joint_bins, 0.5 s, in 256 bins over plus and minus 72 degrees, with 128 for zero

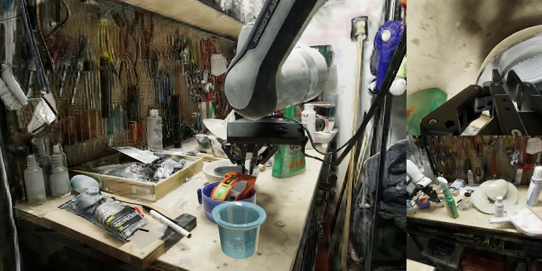R joints 71 31 -76 -141 35 159 35, 520 -128 42, 19 -29 -94, 91 42 5, 15. Camera 311 474 257, 47 -86 -19, -88 -47 -3

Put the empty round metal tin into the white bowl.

141 128 113 128 124 121 130 47
